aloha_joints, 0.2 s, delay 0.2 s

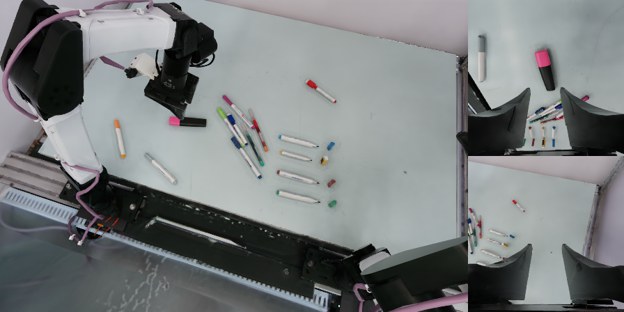R joints -48 69 59 -37 -61 -40, 285 -426 252, 87 32 -36, 33 -94 -5, 56. L joints -24 107 76 -72 -14 -115, 278 191 76, -9 29 -95, 100 0 -9, 53. Camera -80 -67 712, 38 12 -92, 30 -96 0
[-0.417, 1.859, 1.331, -1.258, -0.237, -2.002, 0.59, -0.845, 1.203, 1.035, -0.648, -1.057, -0.690, 0.63]

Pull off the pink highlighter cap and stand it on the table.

[-0.423, 2.020, 1.381, -1.243, -0.191, -2.006, 0.61, -0.845, 1.203, 1.035, -0.648, -1.057, -0.690, 0.64]
